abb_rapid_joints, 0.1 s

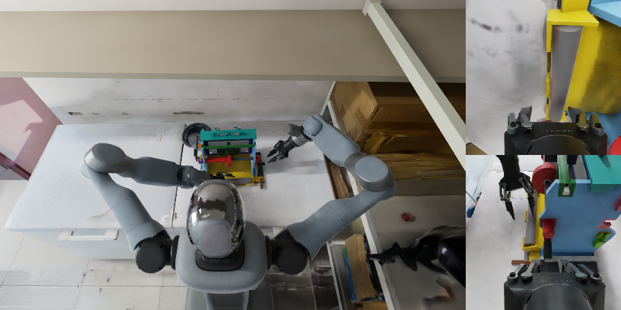R joints -111 -39 65 83 65 1 -66, 494 -213 155, -3 57 -82, 100 5 0, 31. L joints 121 55 -64 -119 110 1 2, 410 -37 54, 25 -70 -67, 95 5 31, 65. Camera -174 -43 1177, 56 1 -83, 1 -100 -1
T_ROB_R: MoveAbsJ [-111.3,-39.4,65.5,83.2,64.7,1.0,-65.9], vmax, fine, tool0;
T_ROB_R: g_MoveTo 31.0;
T_ROB_L: MoveAbsJ [121.1,54.6,-63.8,-119.4,109.8,0.9,1.6], vmax, fine, tool0;
T_ROB_L: g_MoveTo 64.7;

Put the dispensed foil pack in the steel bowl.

T_ROB_R: g_MoveTo 32.5;
T_ROB_L: MoveAbsJ [123.7,56.9,-65.1,-115.2,109.1,1.7,0.9], vmax, fine, tool0;
